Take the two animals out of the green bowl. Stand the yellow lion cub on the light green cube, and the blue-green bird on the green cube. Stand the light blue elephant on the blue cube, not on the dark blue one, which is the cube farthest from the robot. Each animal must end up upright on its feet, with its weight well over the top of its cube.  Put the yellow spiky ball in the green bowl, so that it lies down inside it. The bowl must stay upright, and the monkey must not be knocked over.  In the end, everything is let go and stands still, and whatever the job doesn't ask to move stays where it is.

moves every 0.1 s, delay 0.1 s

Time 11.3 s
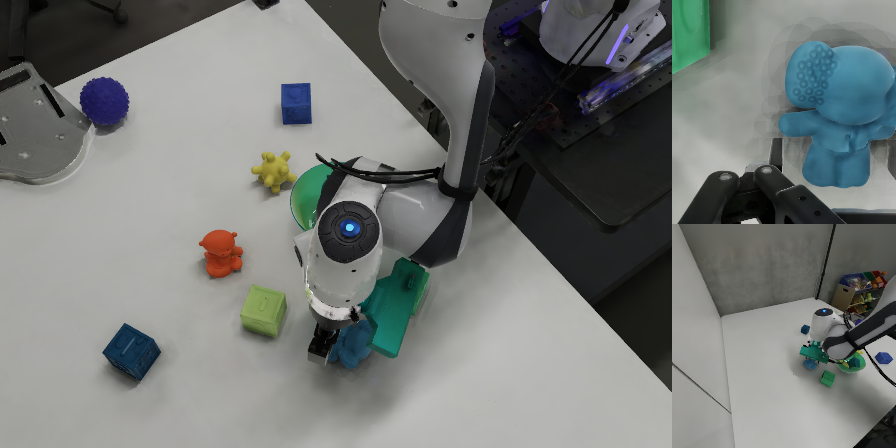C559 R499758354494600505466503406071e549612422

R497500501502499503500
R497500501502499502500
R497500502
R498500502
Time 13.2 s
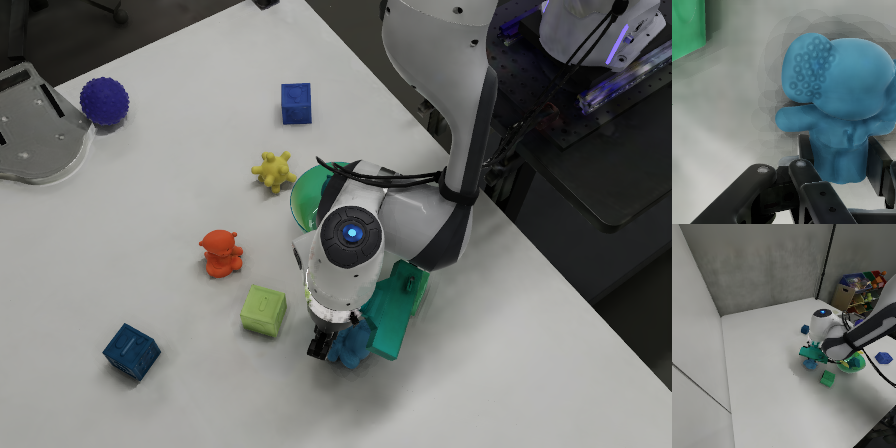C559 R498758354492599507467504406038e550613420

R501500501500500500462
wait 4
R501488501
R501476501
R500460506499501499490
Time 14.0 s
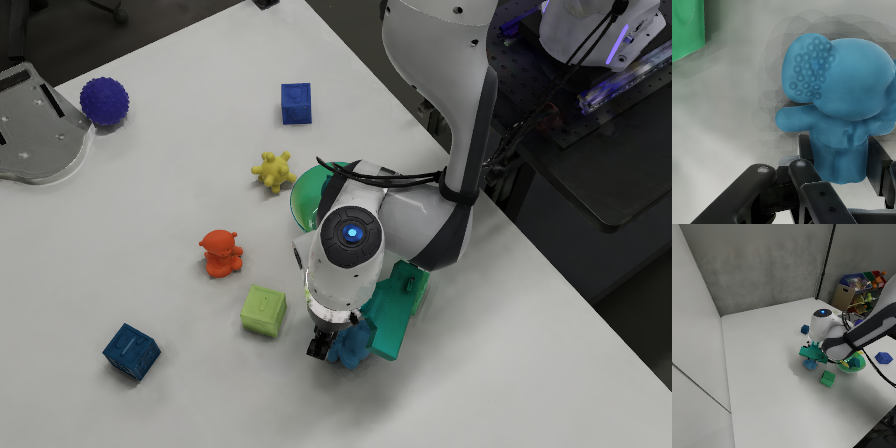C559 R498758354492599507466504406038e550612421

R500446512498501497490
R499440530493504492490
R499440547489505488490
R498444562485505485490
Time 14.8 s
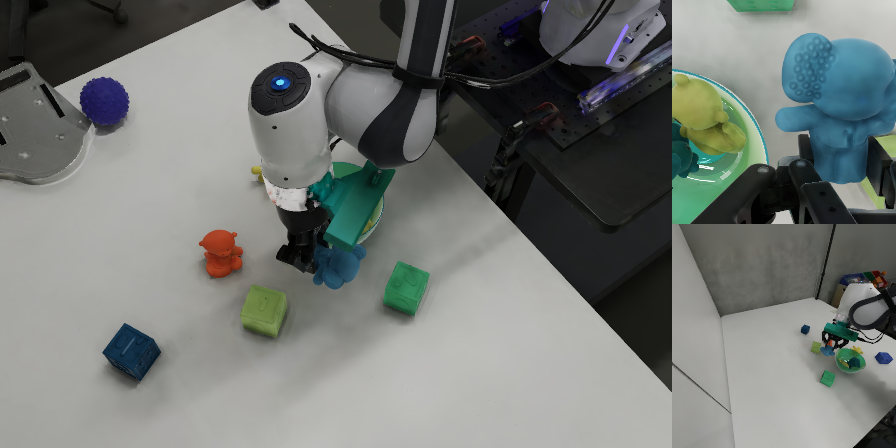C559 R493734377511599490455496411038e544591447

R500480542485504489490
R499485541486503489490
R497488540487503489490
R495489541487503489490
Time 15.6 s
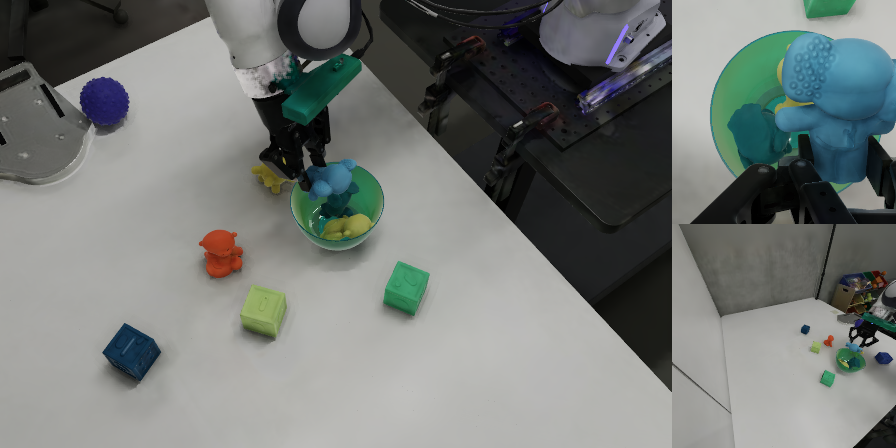C559 R493728406533588466443490419038e541587477

R486495534485504488490
R483495533485505487490
R482495534485505487490
R481496533485505488490
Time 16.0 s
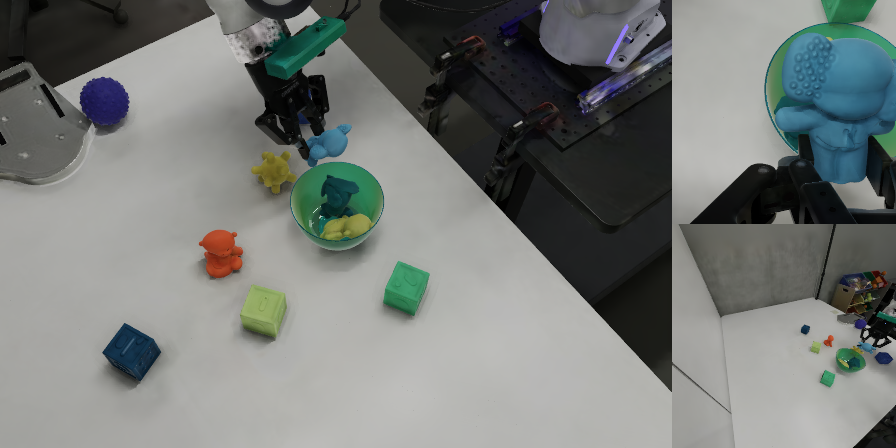C559 R493727420543579456437490423038e540590488

R480498536485505488490
R479500538486505487490
R479501537486505488490
R478503538486505488490
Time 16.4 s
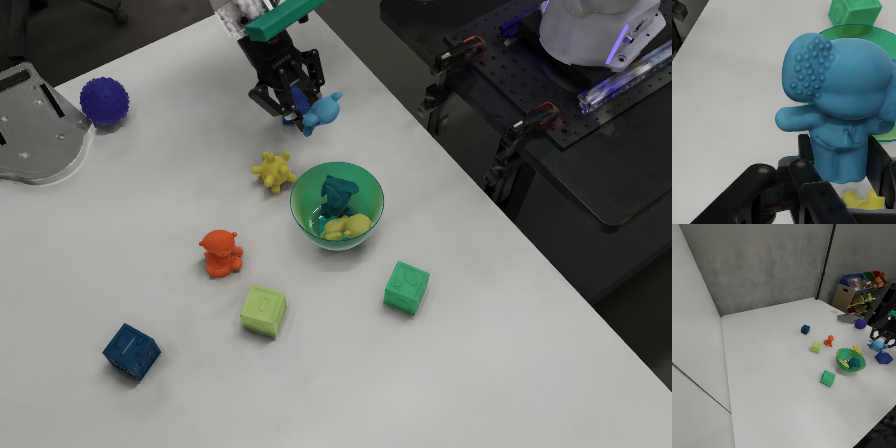C559 R492727433551567446433492426038e538597498

R478505538486505487490
R478507538486505487490
R477509540486505487490
R477510539487505487490
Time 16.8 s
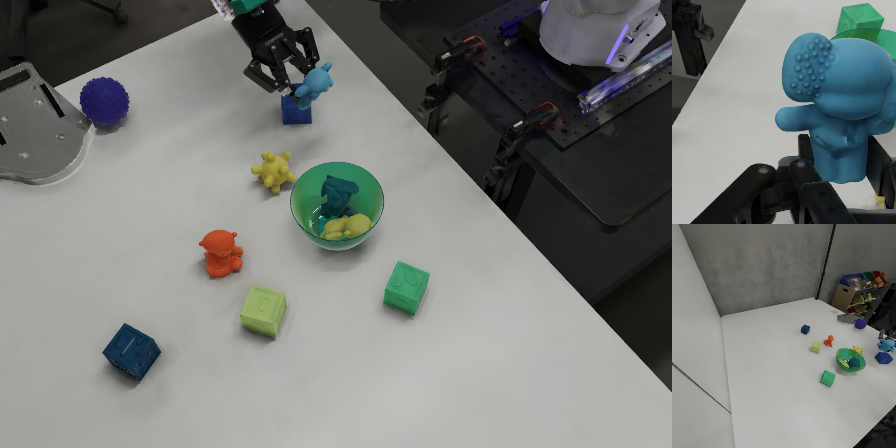C559 R490727447559553438429496430038e535607504

R477510537488505489490
R479509527489504492490
R481514518491504495490
R483518511493503497490
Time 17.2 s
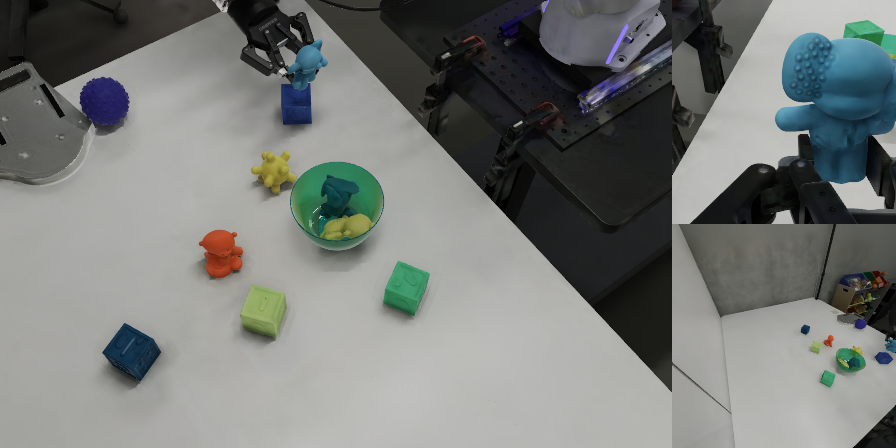C559 R488729458563539433427500432038e533620509

R485519507495503498490
R487518506496502499490
R488516506497502499490
R489514506497501500490
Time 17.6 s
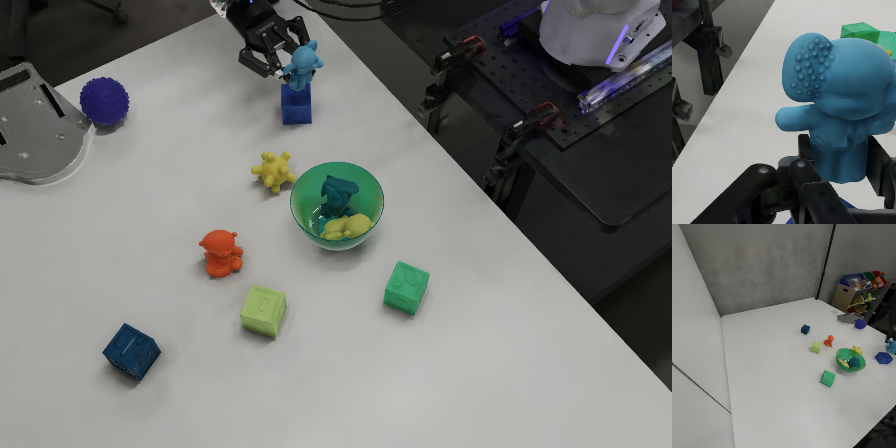C559 R487733461563534430426500433038e532629510

R489514506
R490513505498501500490
R491514505
R492512505
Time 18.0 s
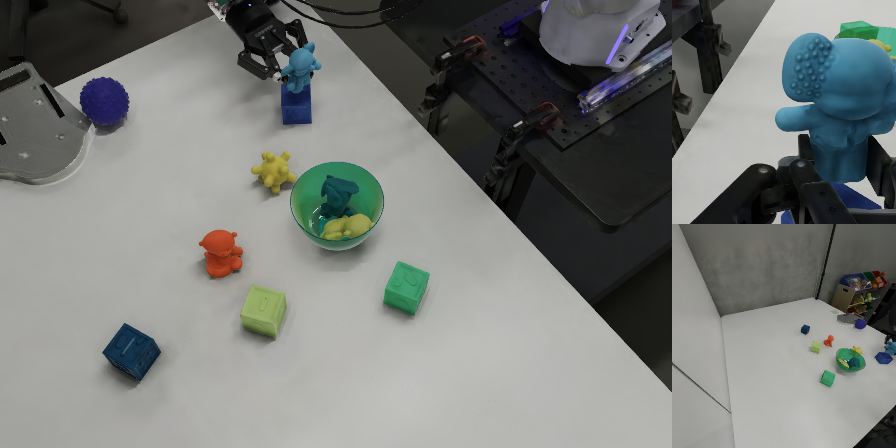C559 R486736462563532429425500434038e531634510

R492509504
R493507503
R493505502
R494504502
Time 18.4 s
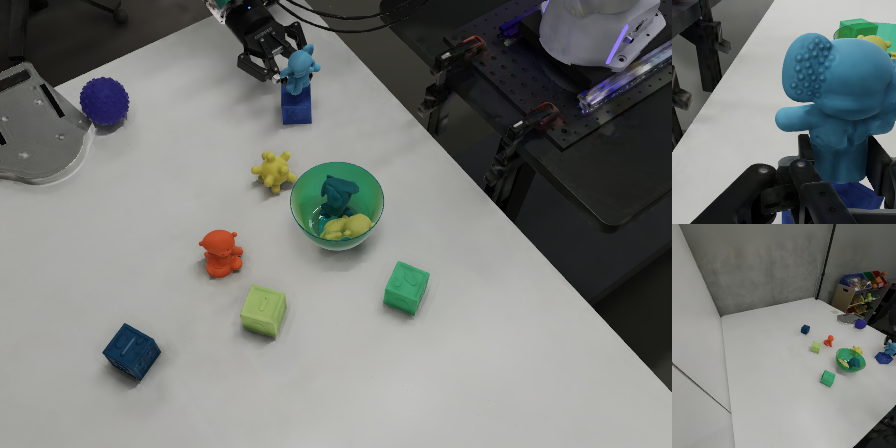C559 R485738463563531429425500434038e531637510

R494504502
R495503502
R497502501
R498501500
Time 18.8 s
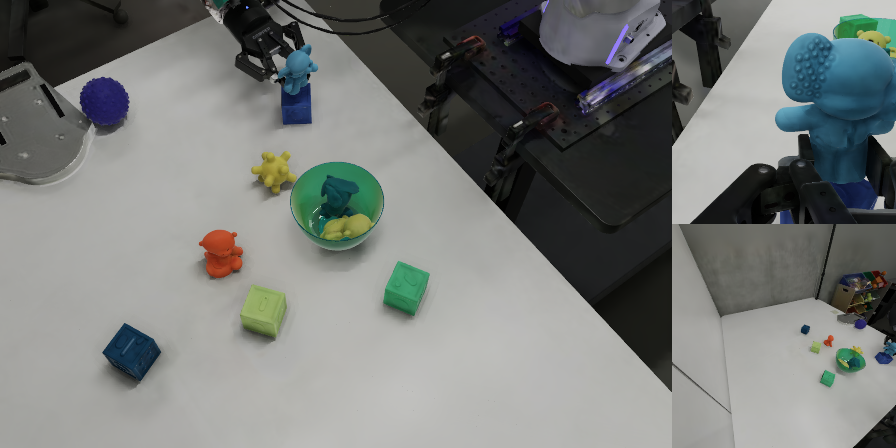C559 R484739463563532429425500434038e531638509

hold
hold
hold
hold
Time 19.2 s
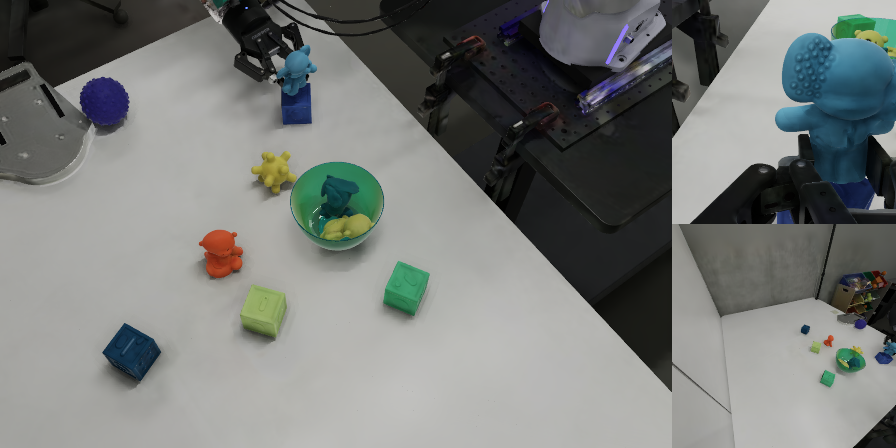C559 R484739463562532428425499434038e530639509

hold
R500504501500501499490
R499508502500501498490
R499510502
R498511501
R498512500
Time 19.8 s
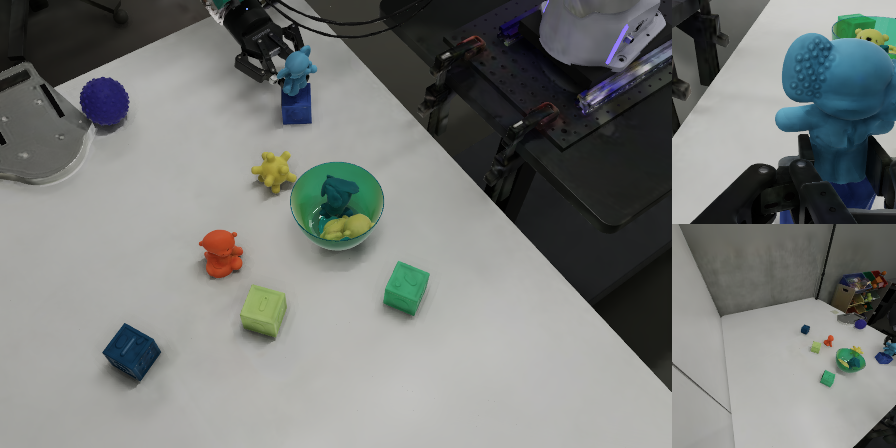C559 R484740464562531428424499435038e530641508

R498509499
R498508500
R498508500
R499507500
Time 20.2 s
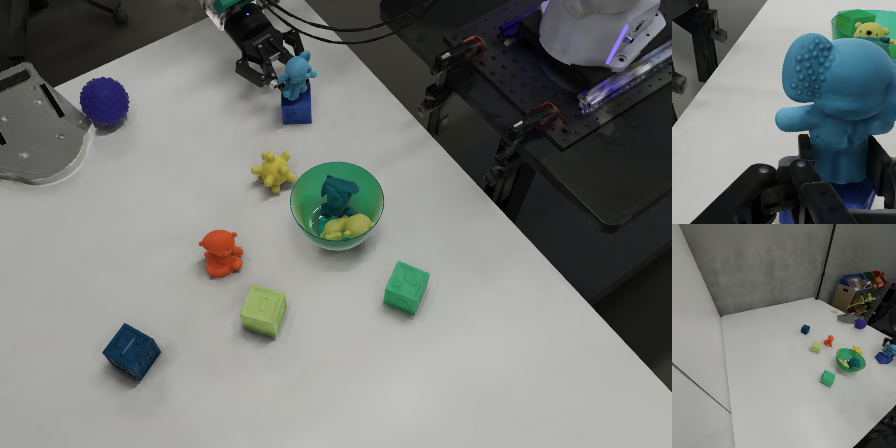C559 R484743464562530428424499435038e530644508

R499508500
R499506500
R499504501
R499502501
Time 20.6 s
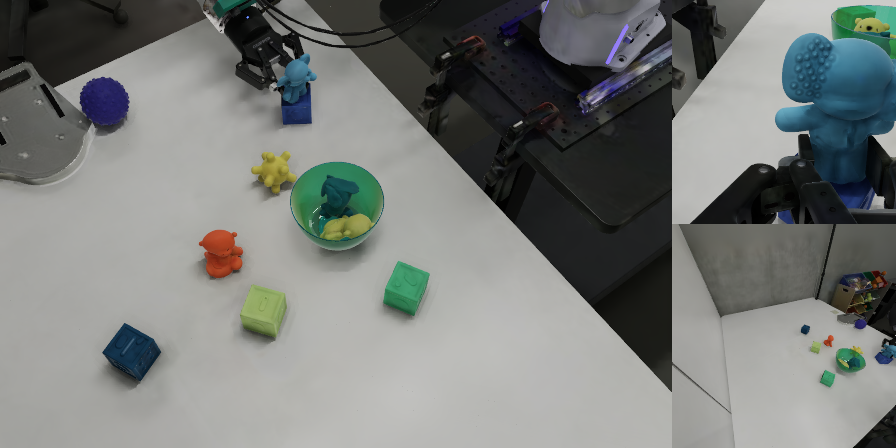C559 R484745464562530428424499435038e530646507

hold
hold
hold
hold
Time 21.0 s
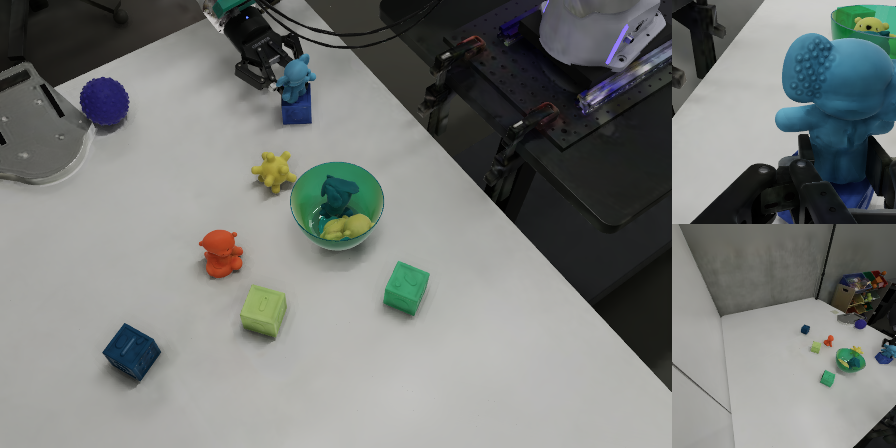C559 R483745464562530428424499435038e530646507

hold
hold
hold
R501501500501500499540
R501500500501500499540
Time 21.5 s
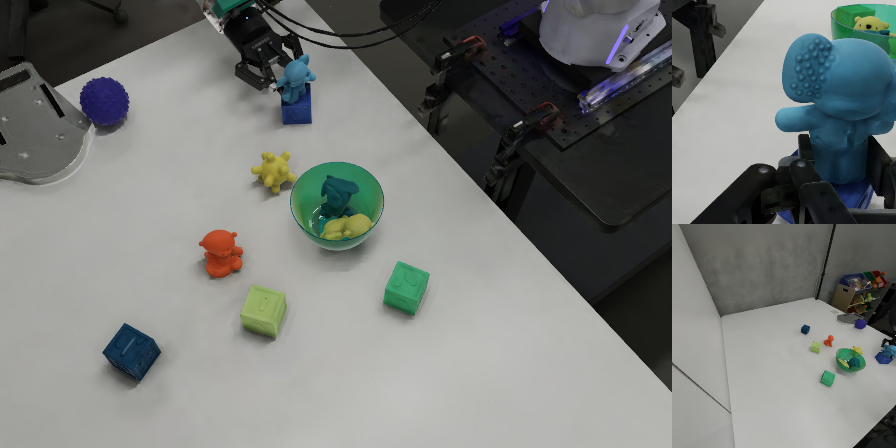C559 R483745464562530428424499435038e530646507

R501500500501500499540
R501501500501500499532
R500500500501500500522
R500500500501500500513
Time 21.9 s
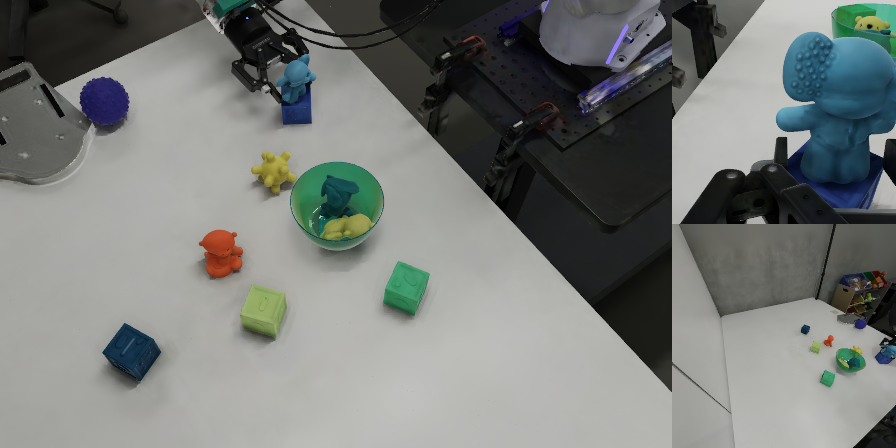C559 R484745464562530428424500435071e530646507

hold
hold
hold
hold
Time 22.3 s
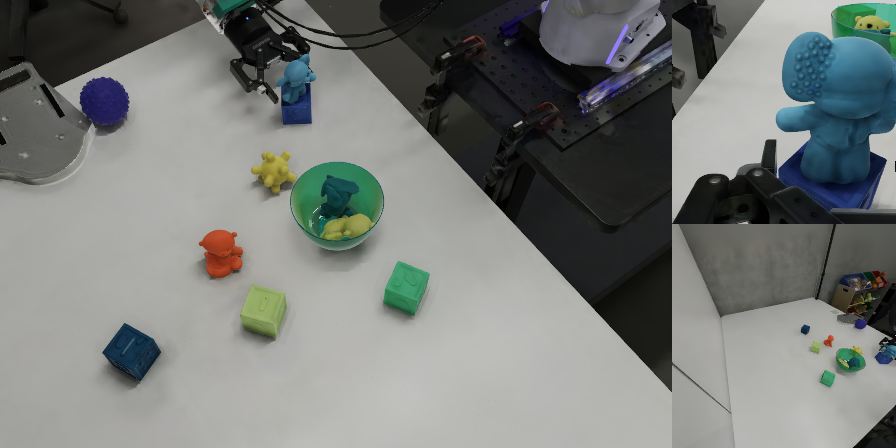C559 R484745464562530428424500435079e530646507

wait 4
R493491508
R486481516
R481463519
R480447520500500501500
R489433507501499503500
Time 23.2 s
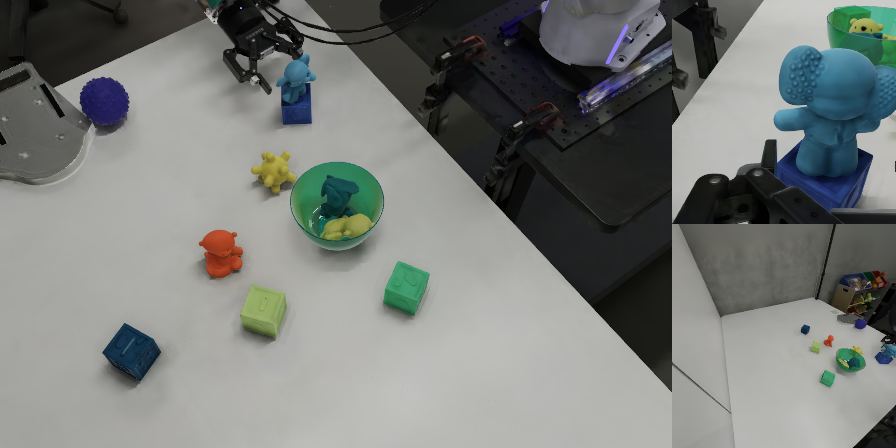C559 R480740467562532428424500435079e530644507

R499423494501500504500
R510416481501500504500
R517415474501500505500
R522417471502501506500
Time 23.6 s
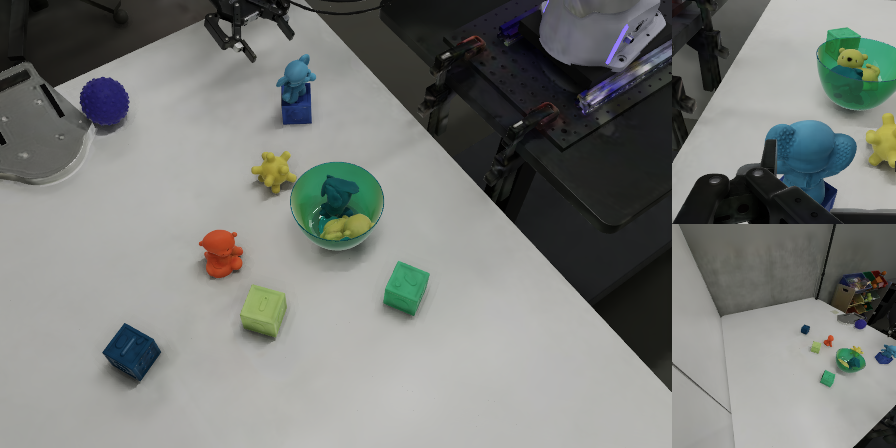C559 R476720467561537430426498433079e531628507

R525419470503501506500
R530432460504501509500
R534444451506501512500
R535466447506501513489
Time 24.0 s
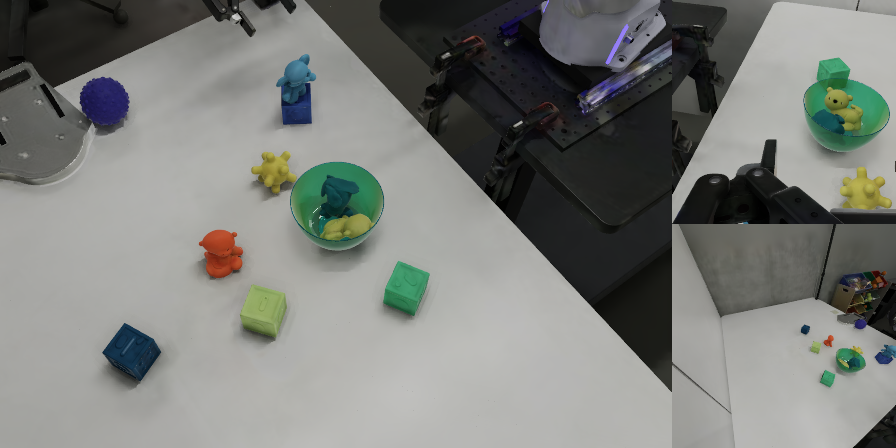C559 R478698457560544433427494431079e537603504

R535482449506500513489
R533493453506500513491
R526498465504500510500
R523501466503500511500
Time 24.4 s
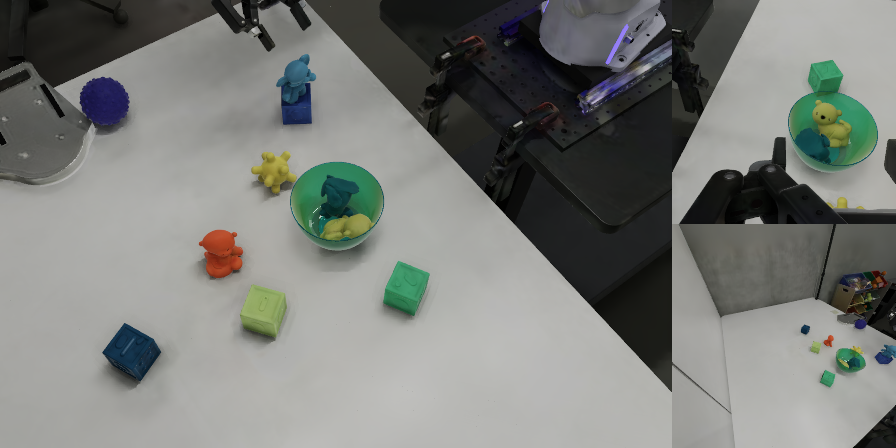C559 R486692441555556438429492430067e546586496

R520502464502499512500
R519504459502499514500
R516501466502498511500
R514510470502498510500
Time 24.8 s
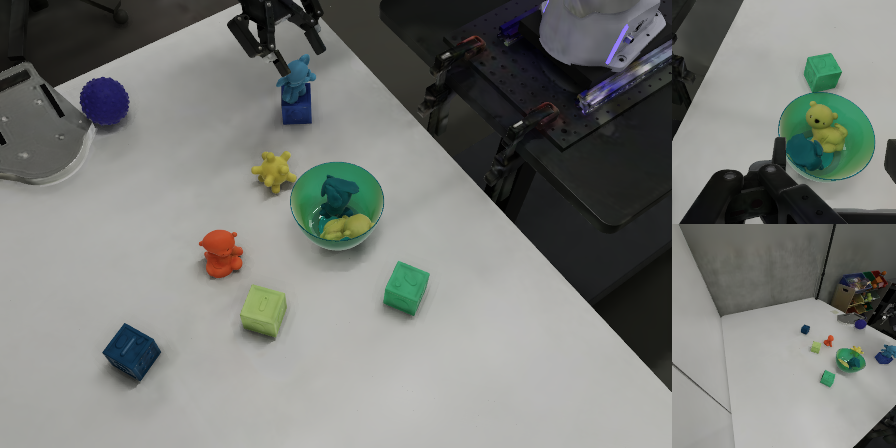C559 R491694430551564442431490428067e550579490

R511520473501498510500
R510529472500499510500
R508524477499499508500
R507527477499499507500
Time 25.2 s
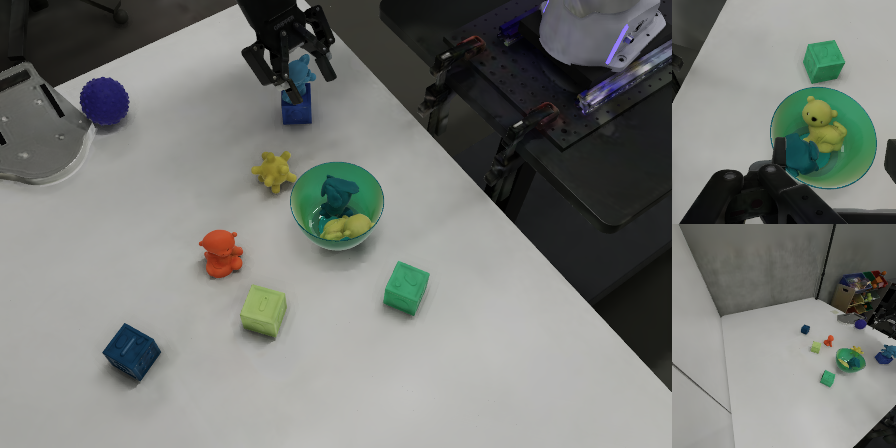C559 R495701423547571447434489426067e552576485

R504531477498499506500
R504537475498499506500
R503533478498499505500
R503535477498498505500
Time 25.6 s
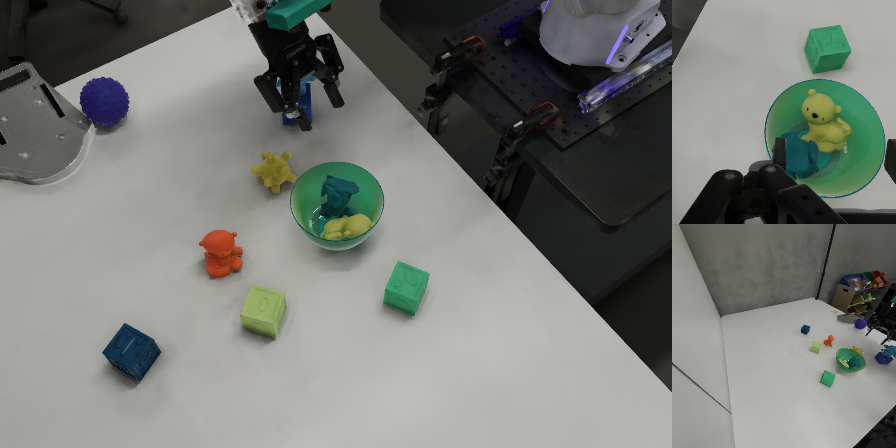C559 R497710418543575450435488425067e550578483

R502537478498498506500
R502540477499498506500
R502535480499498505500
R504531481498498503500
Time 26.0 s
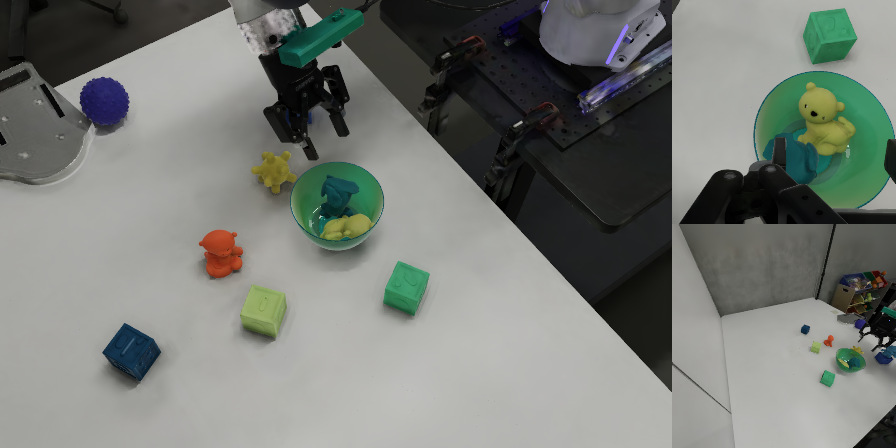C559 R499720412541577451436486425067e546582480

R504526483498498503500
R503523485497498502500
R503520486497498502500
R502517487497499502500
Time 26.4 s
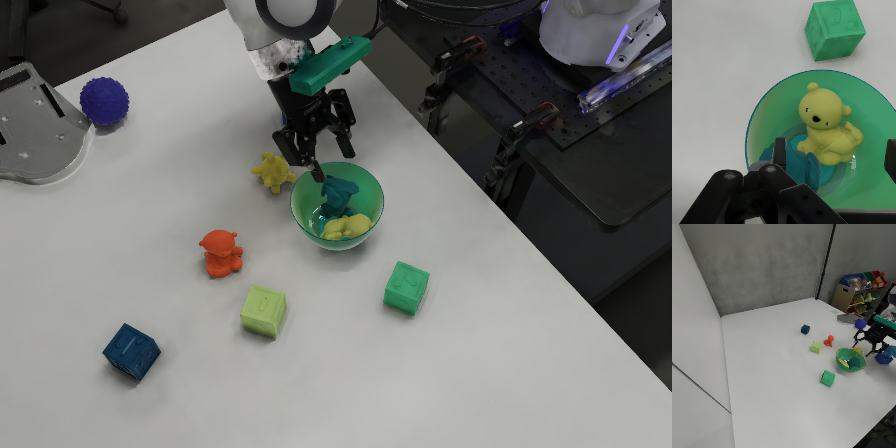C559 R502728408540578452437486424067e542586478

R501514488498499502500
R500512489498499502500
R500511490498499502500
R500510490497499502500
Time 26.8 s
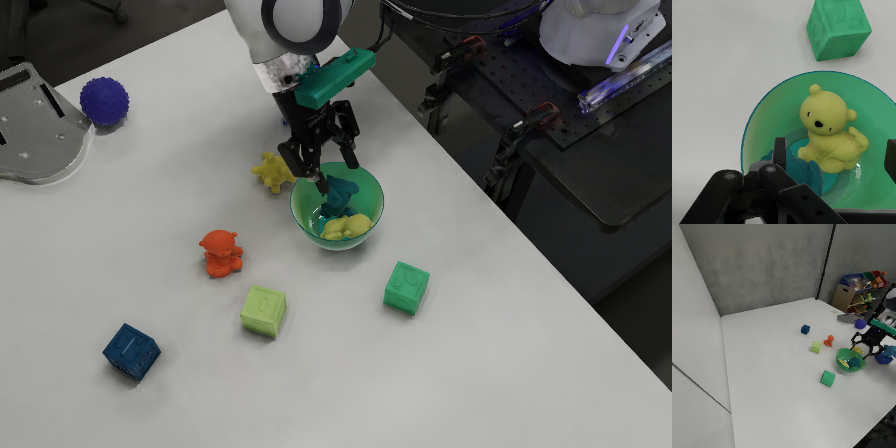C559 R503732406540578452437486424067e540588477

R500511490497499501500
R499509491497499501500
R498507492497499501500
R496505493497499502500
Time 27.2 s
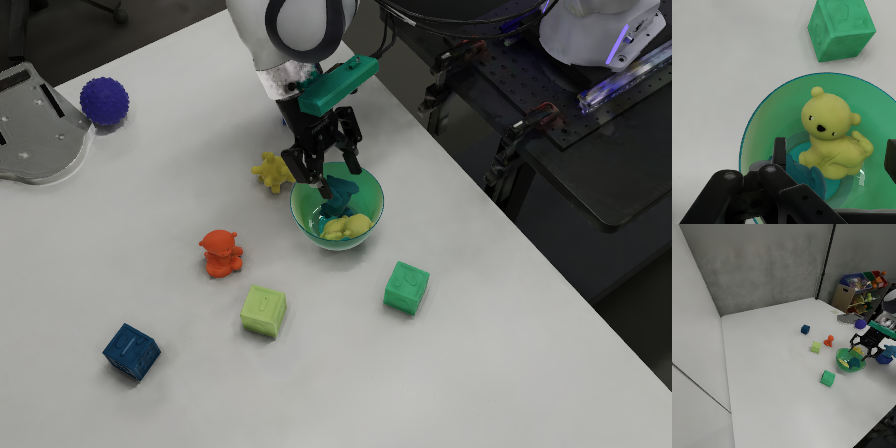C559 R504734405540578453437486424067e539589477

R495503493497499502500
R495502493497500502500
R496502493
R497501495
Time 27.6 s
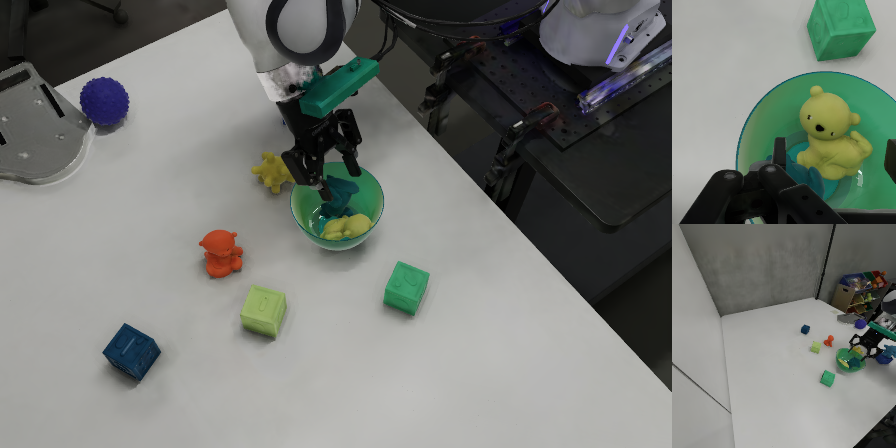C559 R504734405539578452438484423067e539590477

R498501496
R498500498
hold
hold
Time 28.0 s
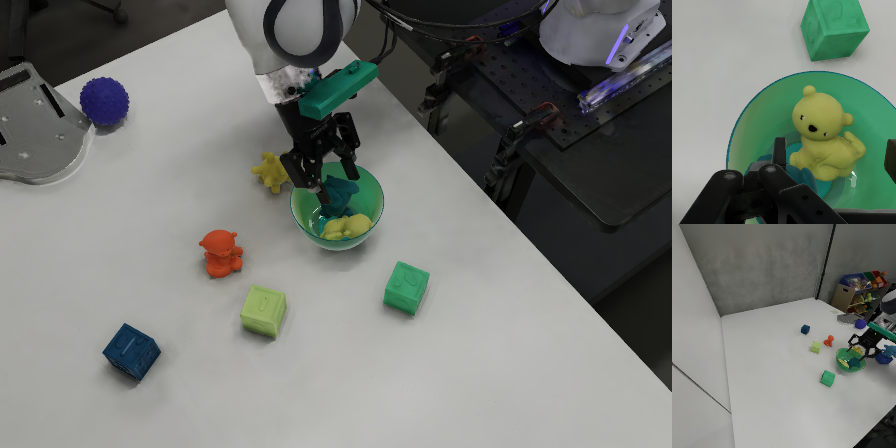C559 R503735403539578451438483424067e538590476

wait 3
R505507496
R509514492
R513522487501501500500
R515526485
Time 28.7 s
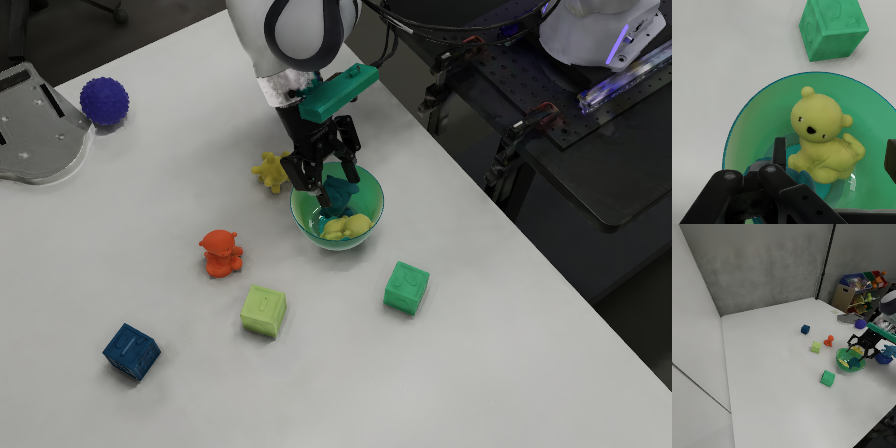C559 R504736402539578450437483424067e537592476

R514523488
R512520490
R508516493
R506514494
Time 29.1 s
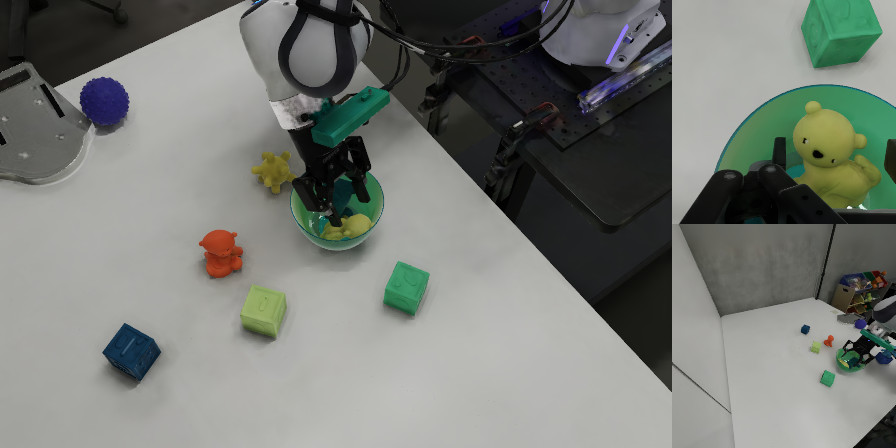C559 R508743398539578451437483424067e535596473

R504512494
R503509495
R502508495
R502508495
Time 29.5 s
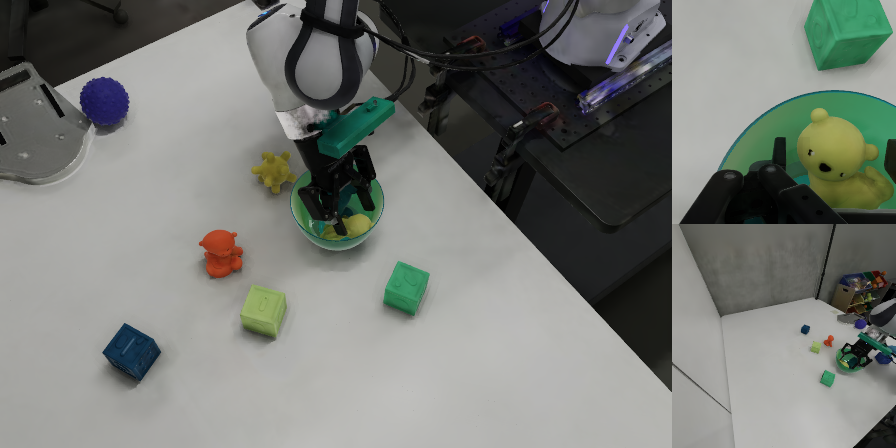C559 R510746396539578451437484424067e533598472

R502508495
R502508495
R501506496
R500504498
